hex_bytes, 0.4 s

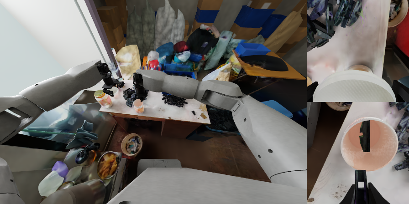R -98 546 414, -6 100 -2, -37 0 93, 15. L -318 511 465, 0 100 0, -16 0 -99, 88. Camera 714, -1 82 57, 100 1 0

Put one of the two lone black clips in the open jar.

8377EB8077E98027EDE277EE8138007F77FF80431D
